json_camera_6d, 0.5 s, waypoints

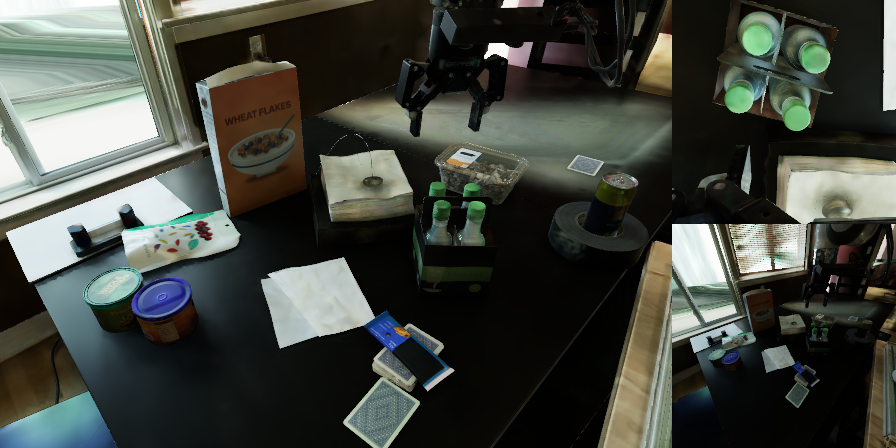R 159 -134 627, -1 81 58, -98 12 -18, 88. Camera 534, -3 -80 -59
{"arm": {"position": [0.159, -0.134, 0.627], "rotation": [0.222, 0.567, -0.793, -0.975, 0.123, -0.185], "gripper": 0.088}}

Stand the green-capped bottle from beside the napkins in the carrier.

{"arm": {"position": [0.163, -0.137, 0.633], "rotation": [0.209, 0.570, -0.795, -0.977, 0.151, -0.149], "gripper": 0.088}}
